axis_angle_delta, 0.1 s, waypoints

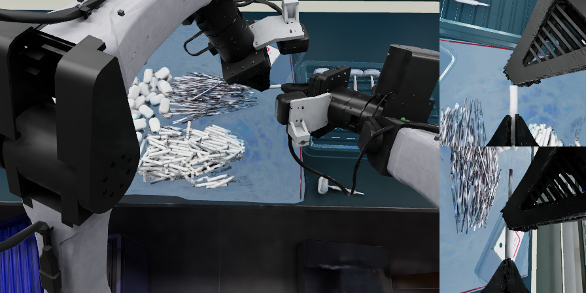R 378 -115 115, 63 65 -42, 52 4 85, 1. L 381 -69 122, -10 -49 -86, -98 -12 18, 6. Camera 60 -10 557, 42 2 -91, 2 -100 -1

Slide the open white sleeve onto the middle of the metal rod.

right position: 0.2 -0.5 -0.1; rotation: -0.46 -0.10 -0.88 1.7; gripper: 0.0
left position: -0.1 0.6 -0.4; rotation: 0.96 0.19 0.21 2.2; gripper: 0.1
